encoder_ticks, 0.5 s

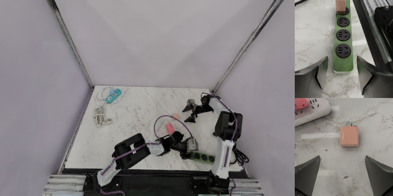R joints -7 137 110 -76 -59 -102, 438 -225 63, -1 88 -48, 100 0 -3, 85. L joints -63 126 70 38 35 11, 170 -231 72, -16 -95 -26, -99 17 1, 54. Camera -41 72 876, 62 -1 -79, 2 -100 3
1964,3612,3302,1187,1374,883,85,1332,3486,2840,2479,2448,2176,54

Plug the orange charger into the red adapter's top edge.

1958,3641,3314,1192,1318,868,85,1332,3486,2840,2479,2448,2176,53
